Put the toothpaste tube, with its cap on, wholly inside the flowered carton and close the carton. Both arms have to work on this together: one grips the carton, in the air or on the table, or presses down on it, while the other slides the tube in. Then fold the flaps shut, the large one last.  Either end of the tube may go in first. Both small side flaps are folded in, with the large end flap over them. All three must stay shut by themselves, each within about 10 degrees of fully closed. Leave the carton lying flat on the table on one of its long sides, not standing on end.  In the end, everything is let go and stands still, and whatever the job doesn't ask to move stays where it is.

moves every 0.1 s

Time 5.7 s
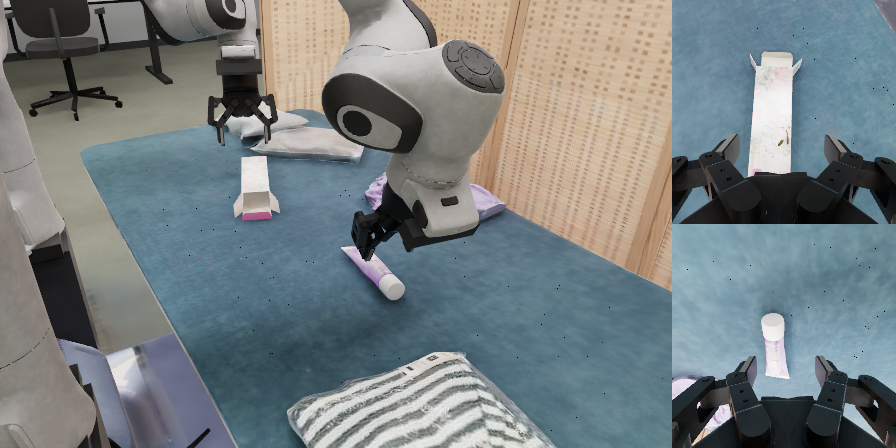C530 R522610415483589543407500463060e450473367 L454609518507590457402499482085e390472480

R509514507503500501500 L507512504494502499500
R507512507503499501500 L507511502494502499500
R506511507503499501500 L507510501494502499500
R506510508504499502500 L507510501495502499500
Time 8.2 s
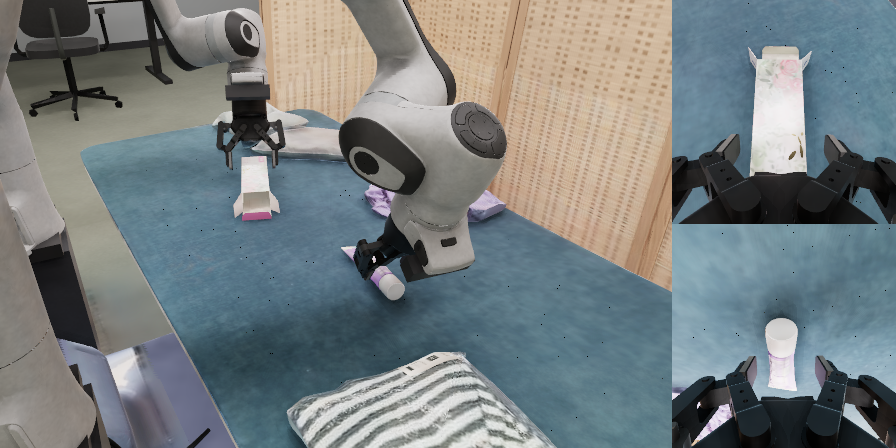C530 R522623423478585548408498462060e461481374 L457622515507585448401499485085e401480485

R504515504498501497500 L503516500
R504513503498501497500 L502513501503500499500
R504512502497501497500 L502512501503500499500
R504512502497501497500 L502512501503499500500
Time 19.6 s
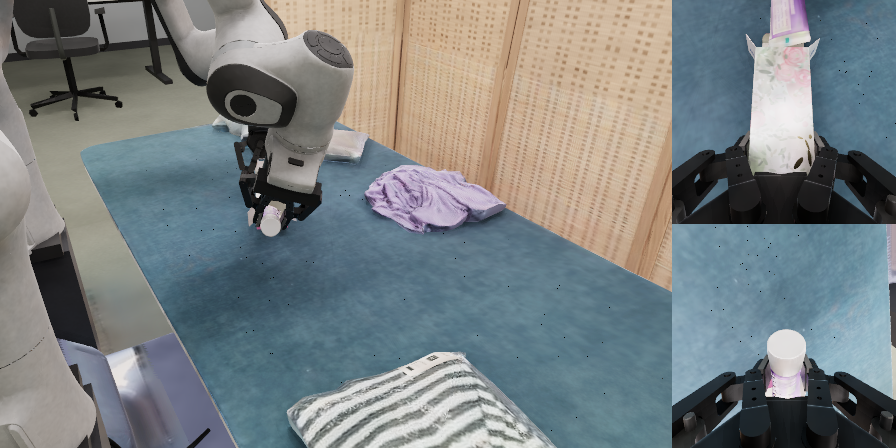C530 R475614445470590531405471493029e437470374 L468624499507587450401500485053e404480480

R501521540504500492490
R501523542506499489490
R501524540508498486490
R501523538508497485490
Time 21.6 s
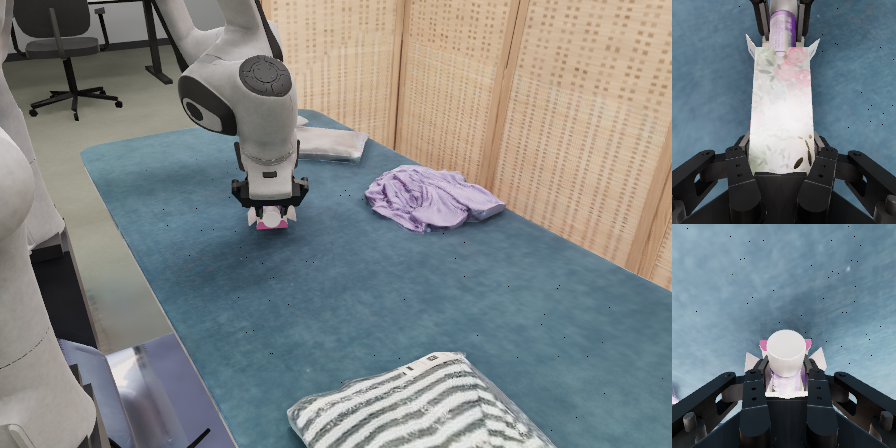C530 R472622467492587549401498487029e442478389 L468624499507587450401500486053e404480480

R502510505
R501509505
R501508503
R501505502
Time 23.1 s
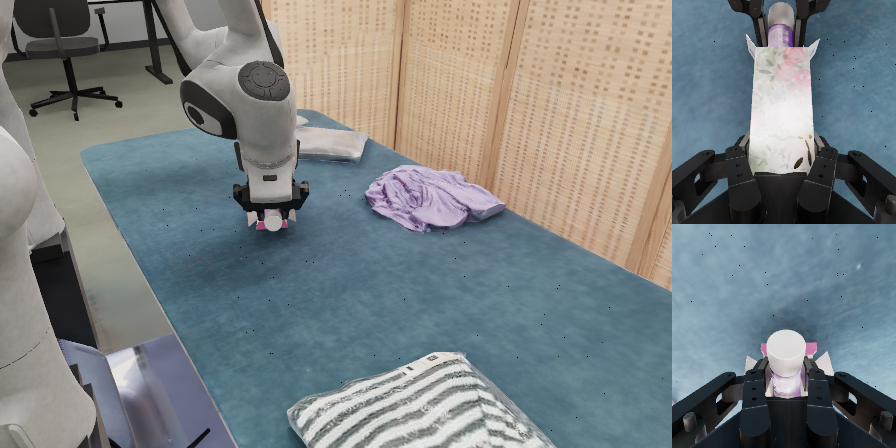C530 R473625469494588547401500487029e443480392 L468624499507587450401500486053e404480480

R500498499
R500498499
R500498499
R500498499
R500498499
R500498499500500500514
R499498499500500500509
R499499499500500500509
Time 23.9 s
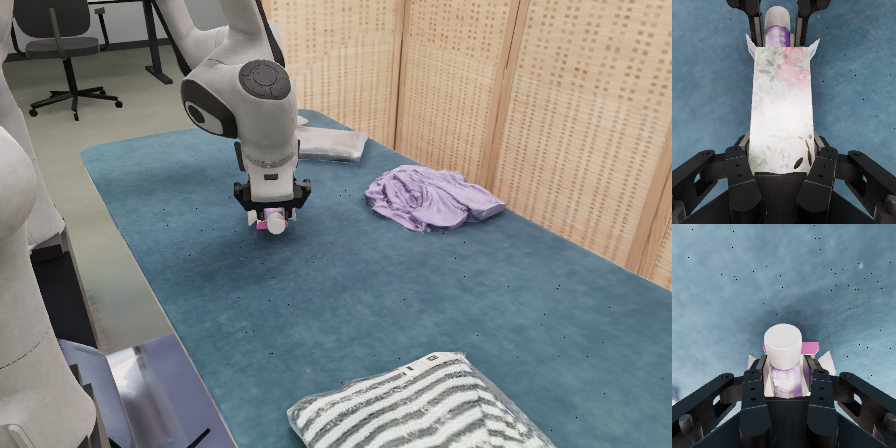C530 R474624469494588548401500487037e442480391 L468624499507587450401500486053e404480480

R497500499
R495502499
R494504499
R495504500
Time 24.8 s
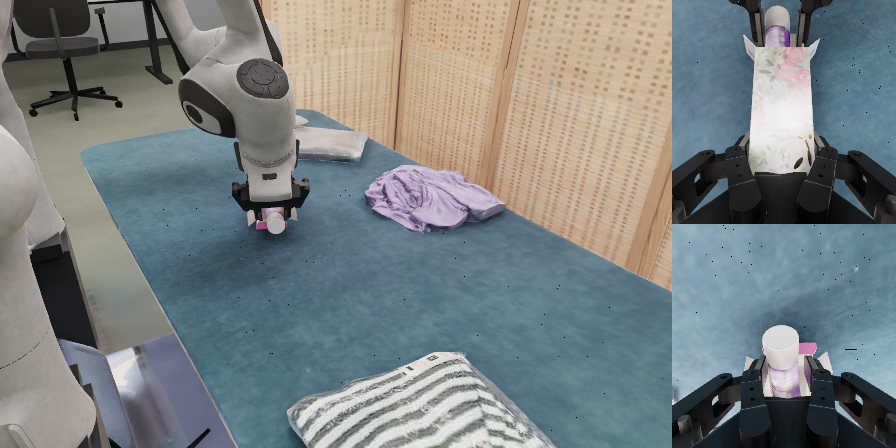C530 R473624468494588547401500487038e442480391 L468624499507587450401499486053e404480480

R501501492
R503501482505499501500
R505500473506498501500
R508498464508498501500
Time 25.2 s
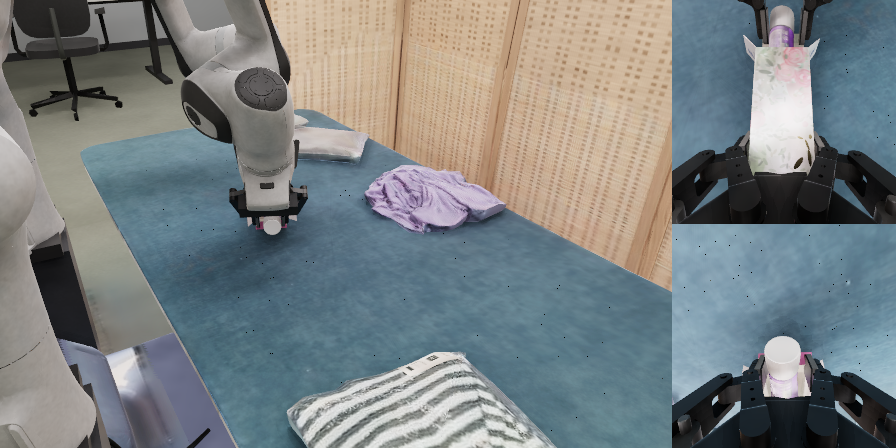C530 R472625464493586550401499487038e443479390 L468624498507586450401499486053e404480480

R511495460509498500500
R510493462508498500500
R508491467507498499500
R505490476505498499500
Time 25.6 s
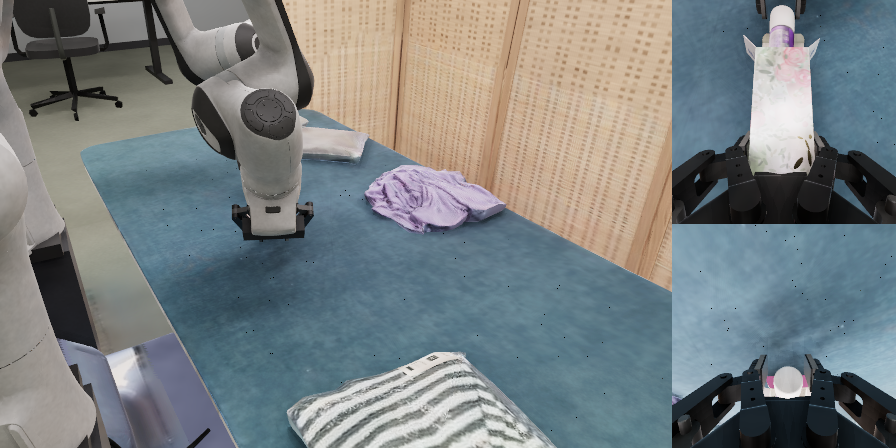C530 R475626453491584554401498487038e444477385 L468624498507586450401499486053e404480480

R503490483504498499500
R502491491503498499462
R502492495503498499462
R503494497503498498466
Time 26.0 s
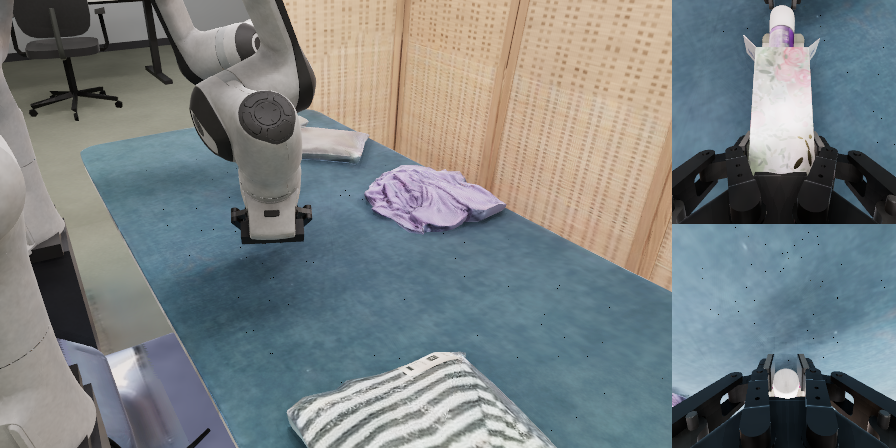C530 R475625451491583555401498486020e443475383 L468624498507586450401499486053e404480480

R503495498503499498476
R504496498502499499485
R504496498502499499494
R504496498
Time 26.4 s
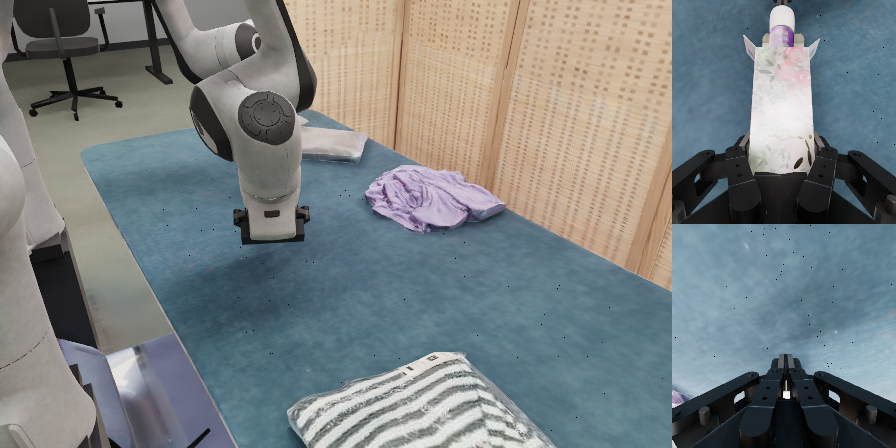C530 R475624451491582556401499486001e443475382 L468624498507586450401499486053e404480480

R503497498
R502498499
hold
hold
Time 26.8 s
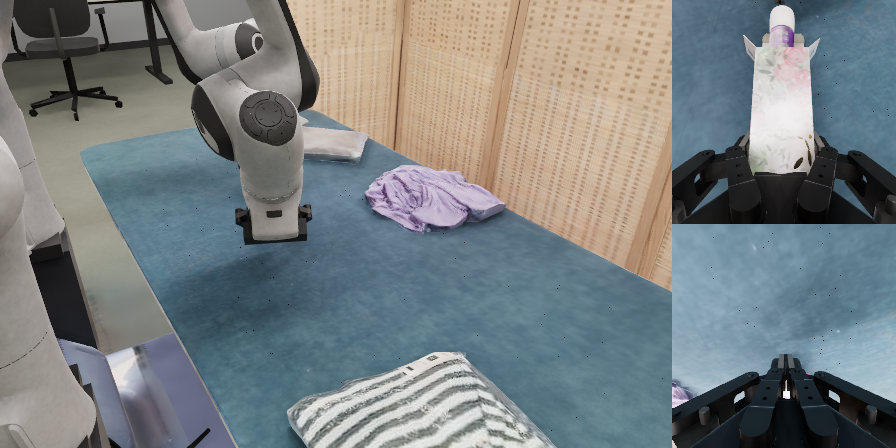C530 R476623450492582557401500486002e442475381 L468624499507586450401499486053e404480480

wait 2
R498501504
R498501509
R496501519
R495501530
R494502541
R493505547
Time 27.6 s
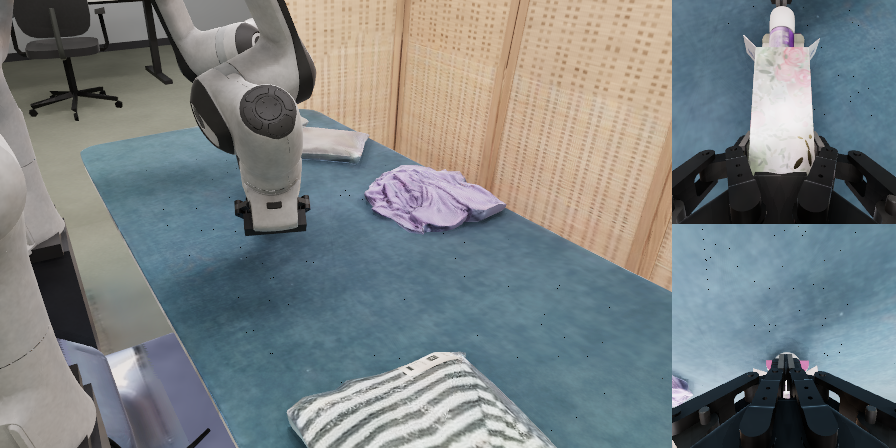C530 R474621457491580559401501483002e442475383 L468624499507587450401500486053e404480480

R494509548497502500499
R495511547496502500499
R497513541496503500499
R498513536496503500499
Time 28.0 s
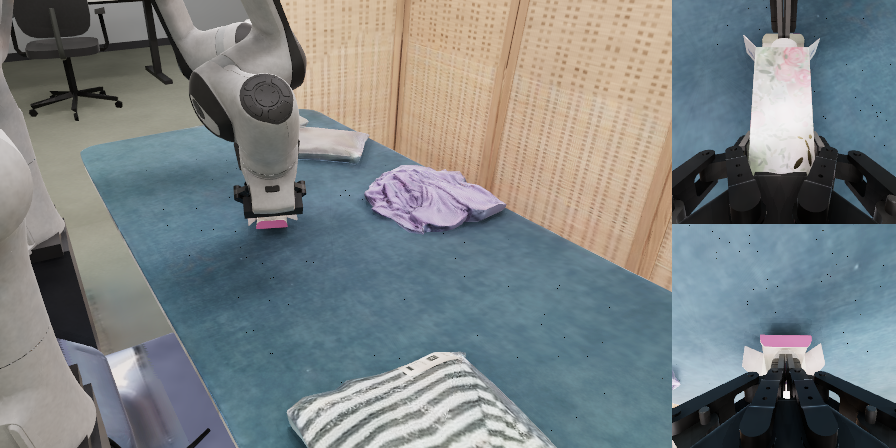C530 R472621469490580560402501482002e442477387 L468624499507587450401500485053e404480480

R500513526496503500499
R501513519496503500499
R502507505493503500499
R503501493490503499499
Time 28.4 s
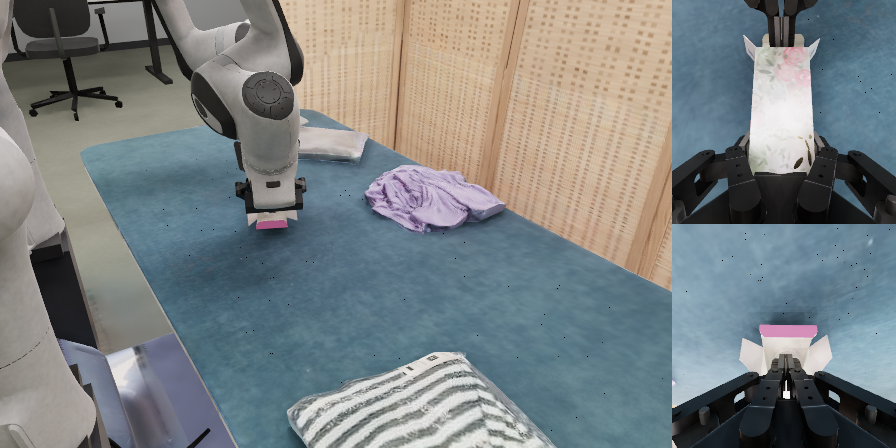C530 R472621472490581558402500483002e443479389 L468624499507587450401500486053e404480480

R504491484487503499499
R503482478485503498499
R501474485485503497540
R499468493486504496540
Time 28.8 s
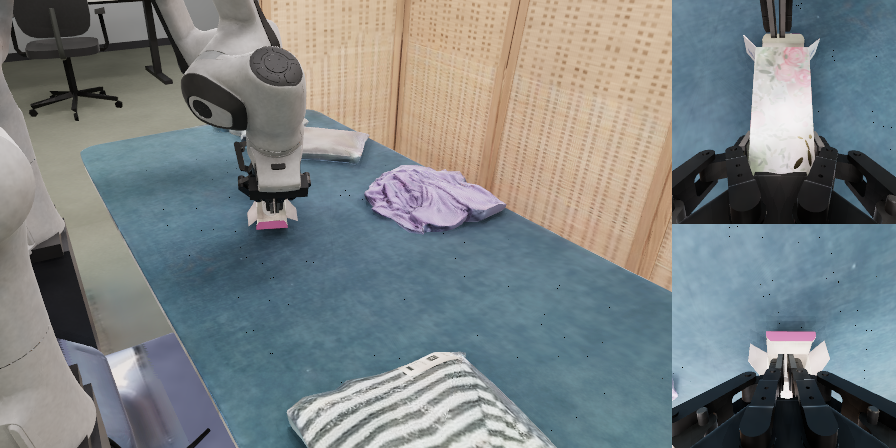C530 R474618468489588546402498482010e440476386 L468624498507587450401499486053e404480480

R496470504488504496540
R495474511490504496540
R495485518492504496540
R496494522494504497540
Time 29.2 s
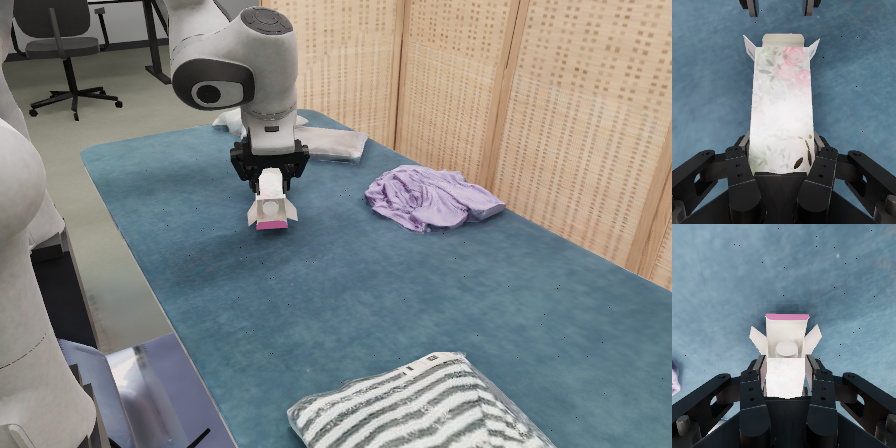C530 R472611471493593537402499482044e434473383 L468624498507587450401499486053e404480480

R497503524496504498540
R499508526497503499536
R502517523498503499528
R504524519499503499519
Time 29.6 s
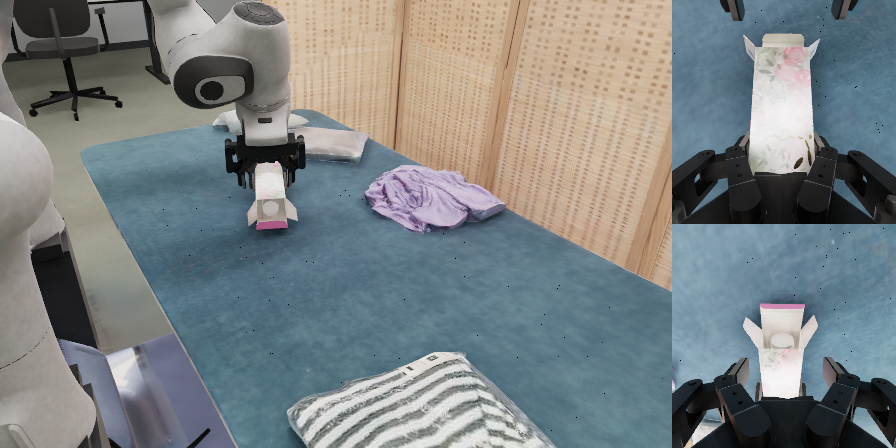C530 R470611474493594534401499483079e434474385 L468624498507587450401499486053e404480480

R505534516499503499510
R506539515
R507537515501503498500
R507533516502502498500
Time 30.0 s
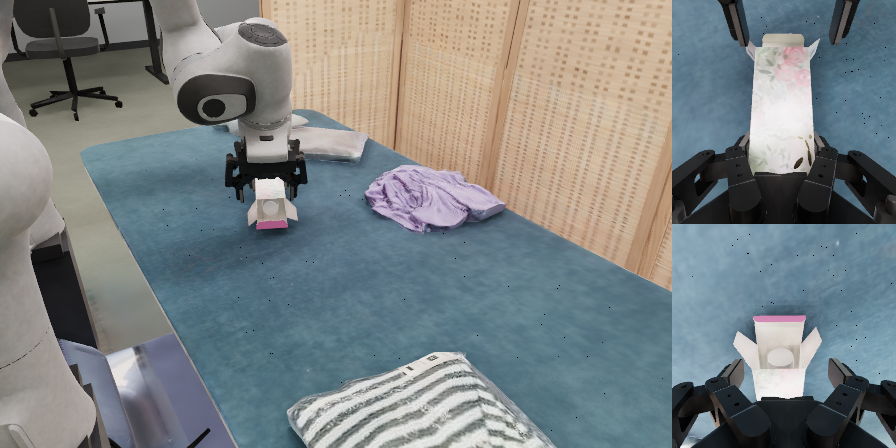C530 R470620474492594532401497484085e437478391 L468624499507587450401499485053e404480480

R508524510502502497500
R509516504502502497500
R509511493502502498500 L501498499
R509509485502502498500 L501498499
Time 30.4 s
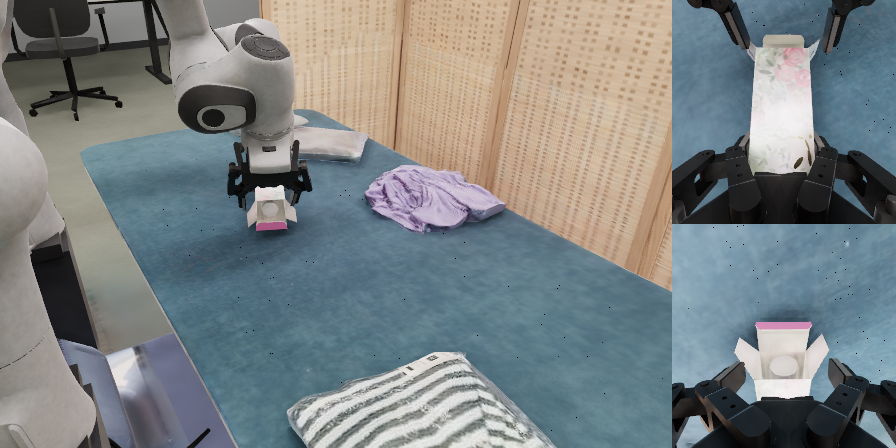C530 R471623473492594533401497484085e439480392 L468625499507587450401499485054e404481480

R509508484501502497500 L501498499
R507507483501502497500 L501498499
R505505485500502497500 L501498499
R503503489501502497500 L501498499
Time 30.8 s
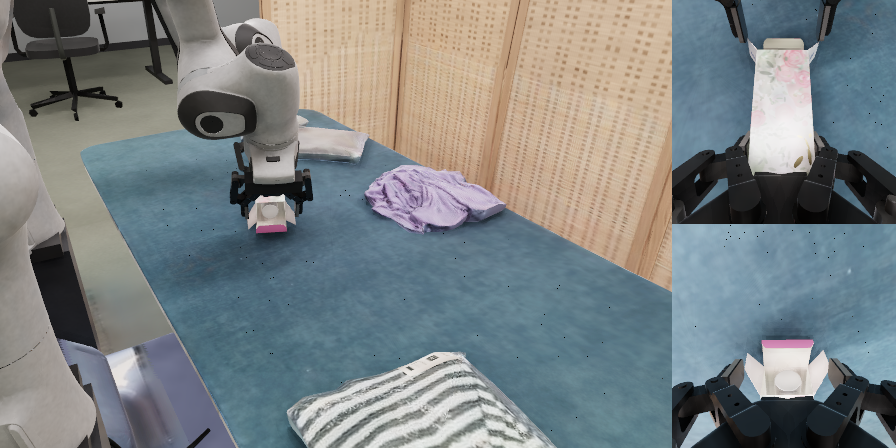C530 R472625468492594533401497484085e442479391 L468625499507587450401499485053e404480480

R503501494501502497460 L501498499
R502499499501502497460
R502498503501502497460
R502497504501502497460
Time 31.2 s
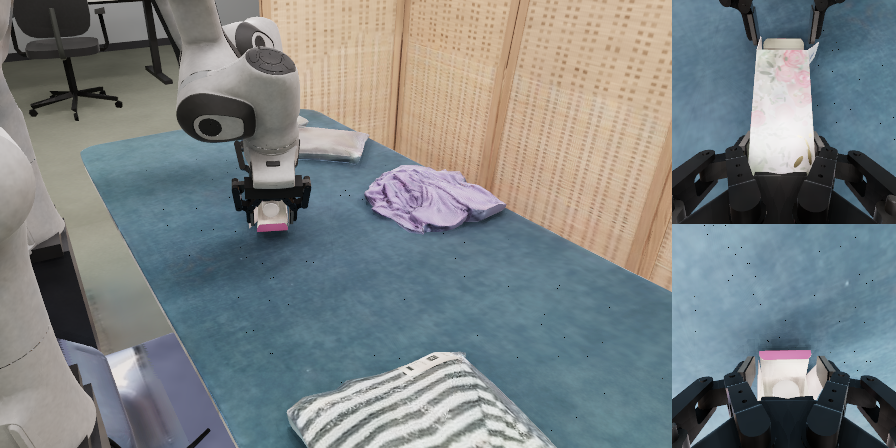C530 R473625466492594533401497484058e442479390 L468624499507587451401500485053e404480480

R502497504501502497460
R502498503501502497460
R501499502501501498460
R501500501500501499465
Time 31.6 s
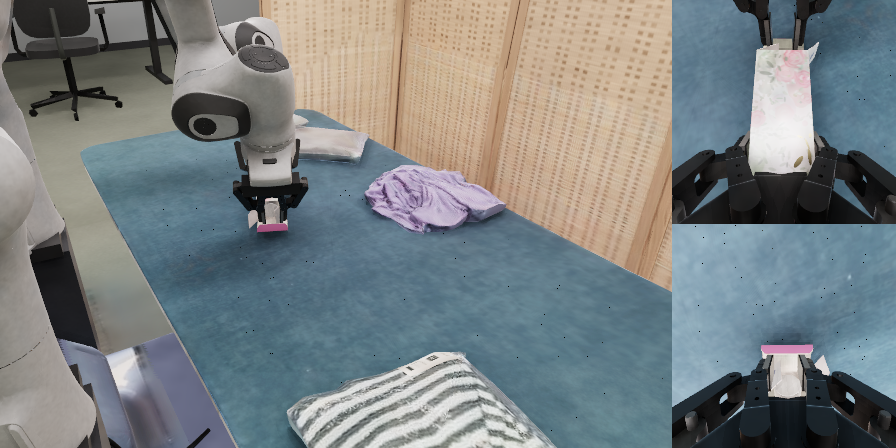C530 R473625467495594534401500485021e442479390 L468624498507587450401500485053e404480480

R501501500500500500475
R502501499500500500484
R501501499500500500493
hold
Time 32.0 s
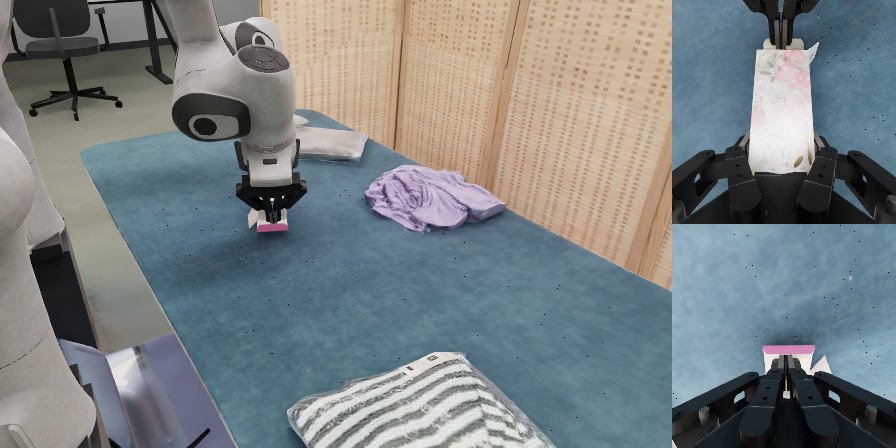C530 R473625467495594534401500486002e442479390 L468624498507587450401500485053e404480480

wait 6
R500500503
R500499506
R500499509
R499498512
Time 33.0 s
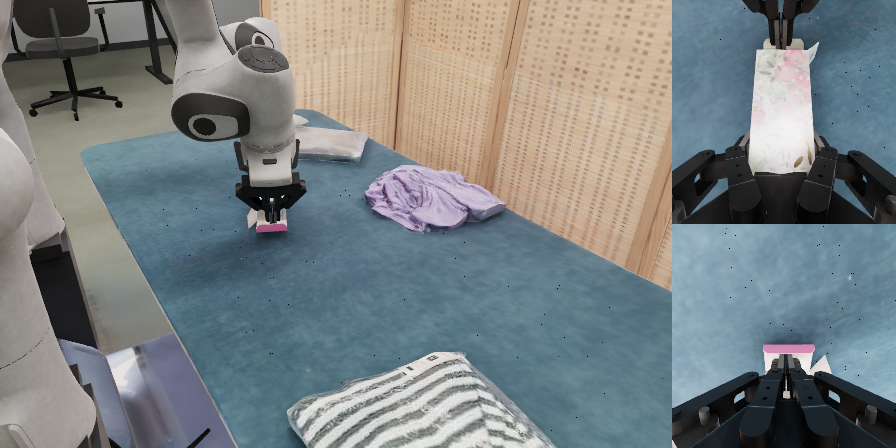C530 R473624467495594534401500485002e442479390 L468624498507586450401499485053e404480480

R499498514
R498498515
R499499513
R500500510
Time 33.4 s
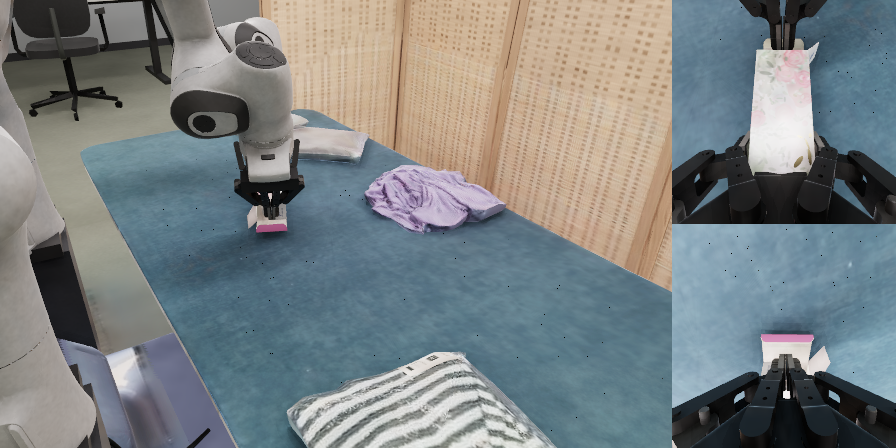C530 R472623470495594535401501485002e442479391 L468624498507586450401499485053e404480480

R502501508
R502502506
R502502505
R502502505
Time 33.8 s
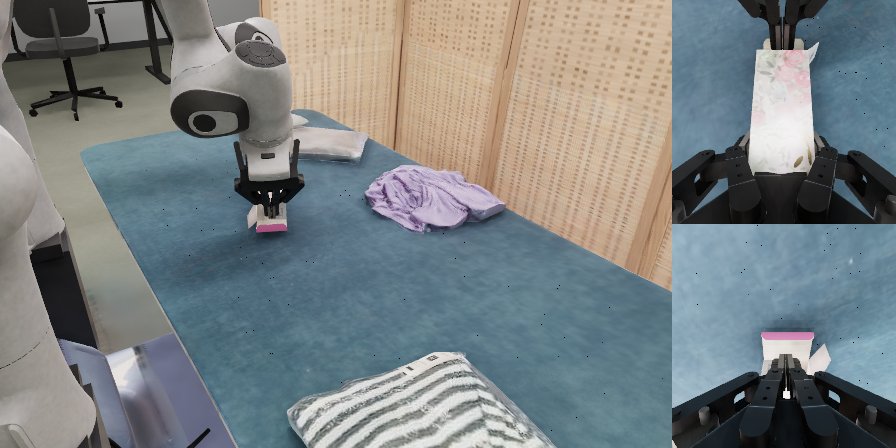C530 R472623471496594535401501485002e441479391 L468624498507586450401499485053e404480480

R501502505
R500502505
R499503504
R499503503
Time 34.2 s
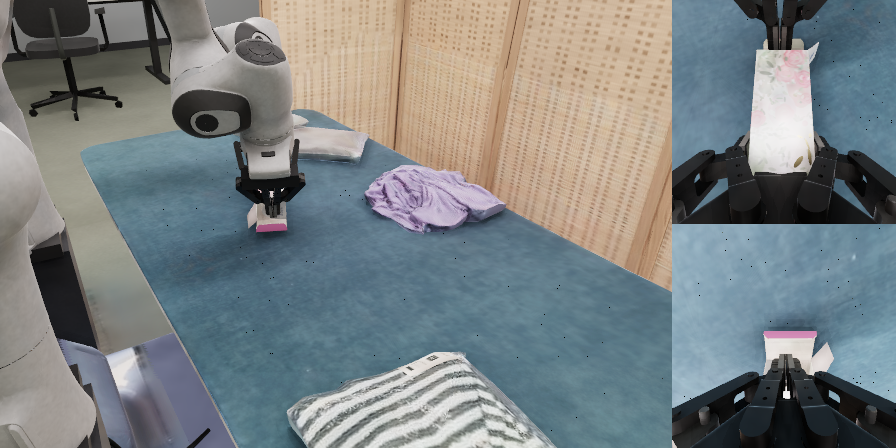C530 R473623471496594534401501486002e441480392 L468624499507586450401500485053e404480480

R499502502
R499502501
hold
hold
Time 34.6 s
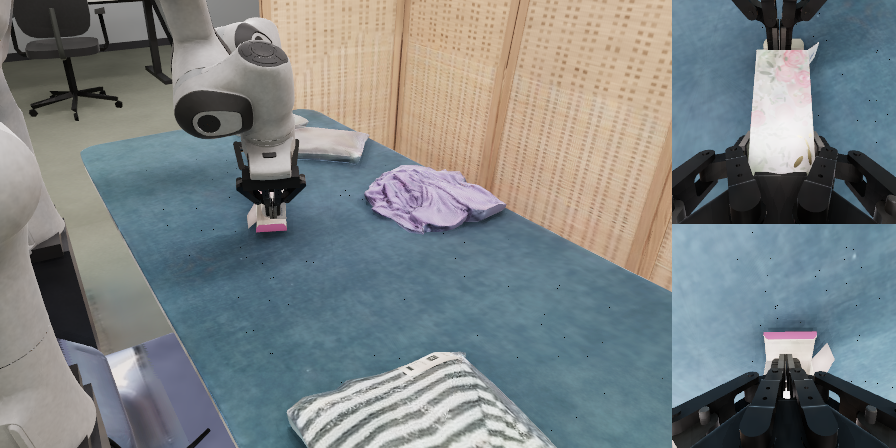C530 R473624472495594534401500486002e441480392 L468624499507587450401500485053e404480480

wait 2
R500496494 L501499499
R500493488 L501499499
R498488485 L501499498
R496484481 L501499498499500499490
R493475482 L501499499498500499490
R491467484 L500499500496499499490
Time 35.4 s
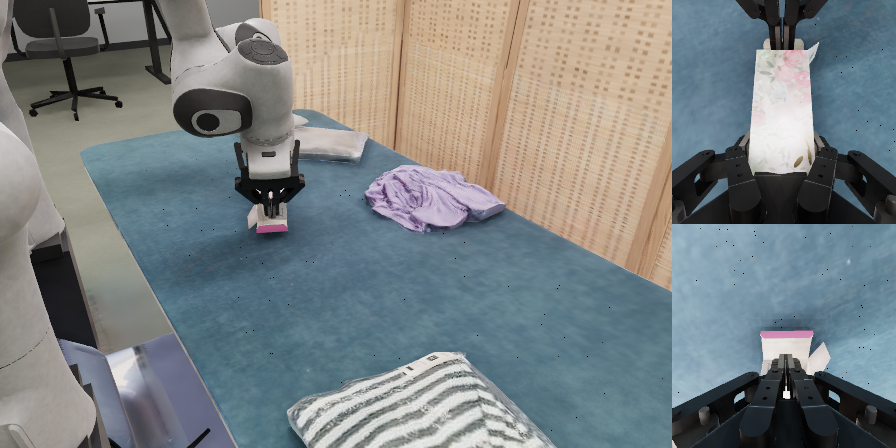C530 R472622470495594534401499485002e440479390 L468624498507586450401500486053e404480480

R488463487 L500500500495499500490
R485463489 L500500501494499499490
R473471493 L500501502495500499490
R462480495 L501502504497500500490
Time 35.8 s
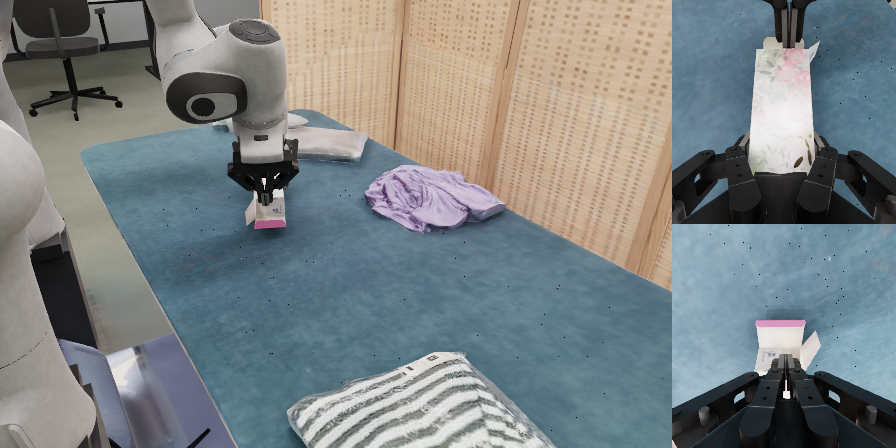C530 R468616470494594534401499486002e435475386 L468623497508584446401500486054e403480481

R455487498 L502503504
R453492500 L504504503
R468500497 L504504503
R484507493500501497499 L503503503
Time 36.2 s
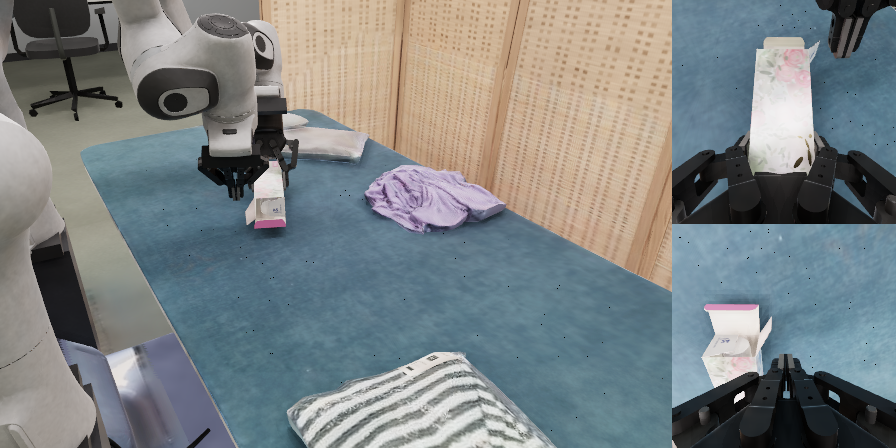C530 R455615473491594533401497483002e431474386 L468624497508583445401500486053e404481481

R498517491501502497499 L501502503
R504526491501503497499 L500501502
R506528492500502496499
R507526495500501496499
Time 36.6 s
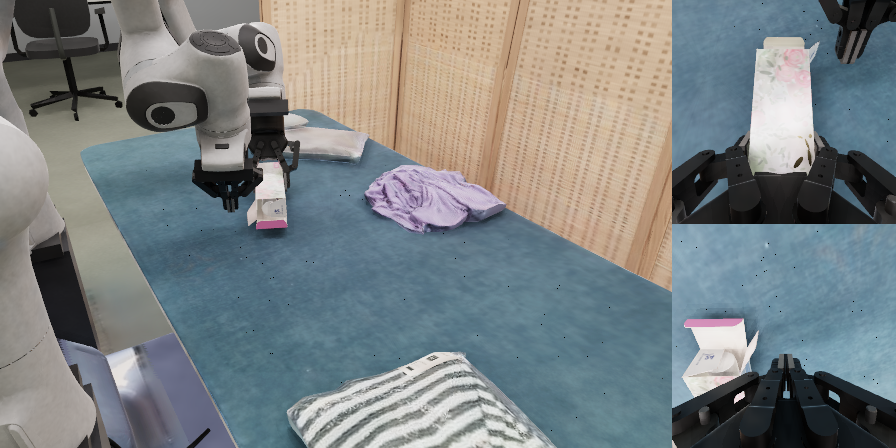C530 R453621471492594533401497485002e434476389 L468624498508583445401500486053e405482482

R512517494501500497499
R515509491501500497499
R522502486502500497499
R526499483502501496499
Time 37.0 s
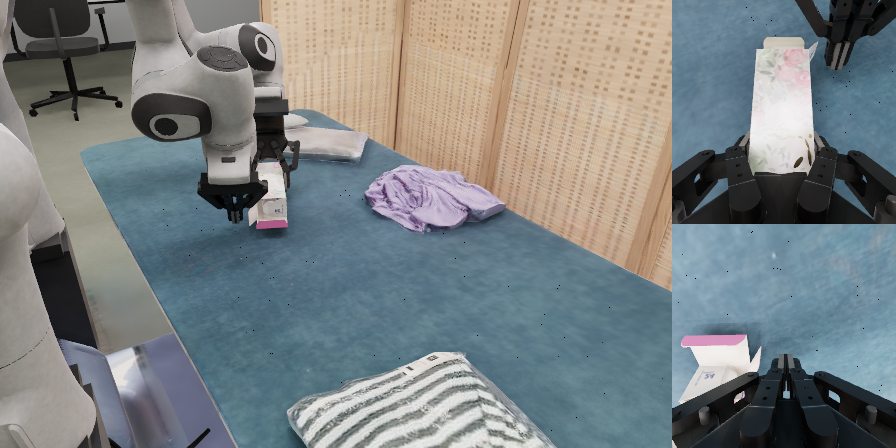C530 R456625469492594533401497485002e438479392 L469624498508583445401500485053e405482482

R527497485501501496499
R527498488501500496499
R525498493500500497499
R525498496500499497499
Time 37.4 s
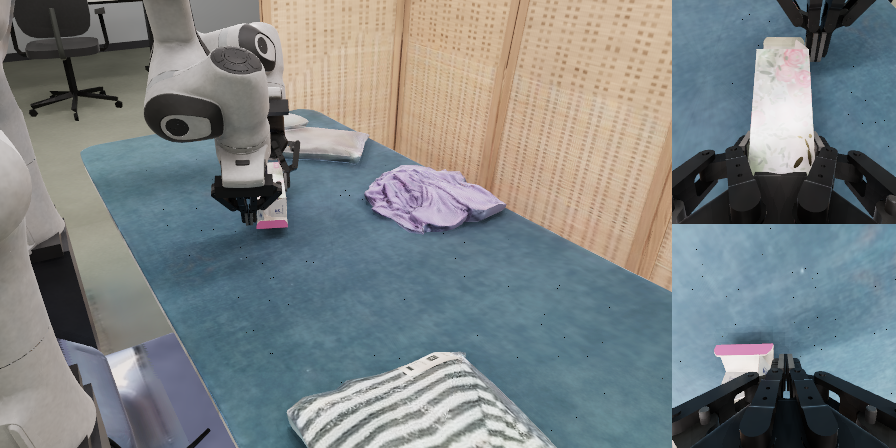C530 R463625467494594534401498486002e441479390 L469624497508583445401500485053e405482482

R525498499
R524498500
R520498500 L497500500
R521497501 L495501499
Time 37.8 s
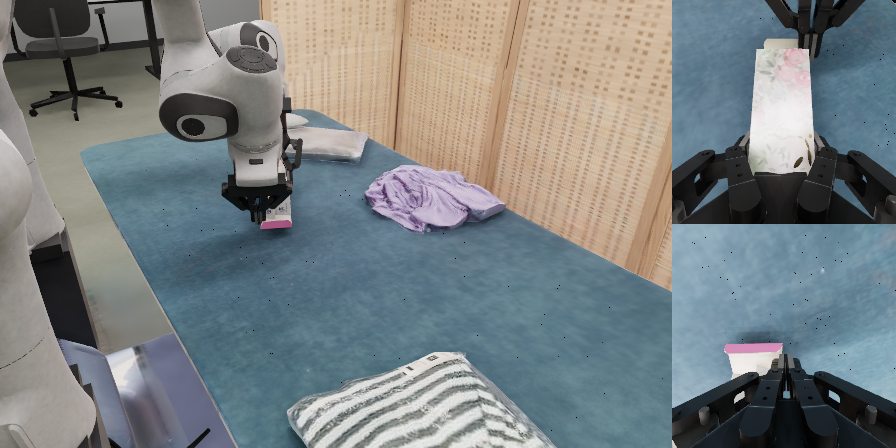C530 R466625468492594534401497484002e442479390 L470624498509583445401500484053e405482482

R523497501500502497499 L493502498
R523496501500502497499 L492502497
R523496503501502496499 L492503496
R523495504501502496499 L491503496
